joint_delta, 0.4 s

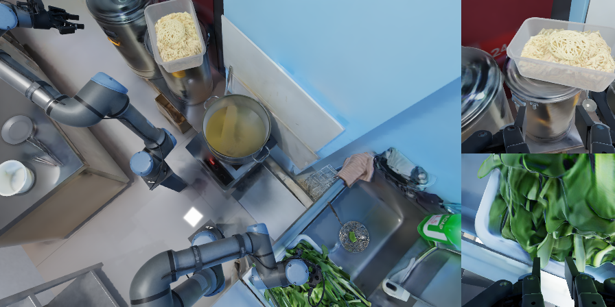R joints -117 -72 -128 -59 83 36, 267 -570 350, 12 -20 -97, -90 -43 -2, 25. L joints 14 -109 -51 -138 41 124, 199 826 656, 81 -11 -58, -14 -99 0, 50. Camera 182 -223 1510, 16 19 -97, 77 -64 0

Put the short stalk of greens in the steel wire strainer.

R452526390601504407500 L500500500500500500501
